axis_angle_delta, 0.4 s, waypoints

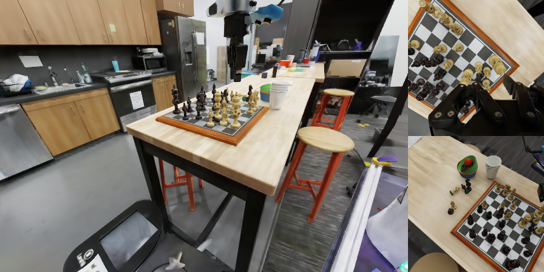R 481 -13 185, -2 -4 -100, -79 61 -1, 48. Camera 152 424 271, 65 -58 -49, -67 -74 -3

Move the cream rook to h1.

position: -2.6 1.9 -0.9; rotation: 0.89 -0.43 -0.16 3.0; gripper: 4.8
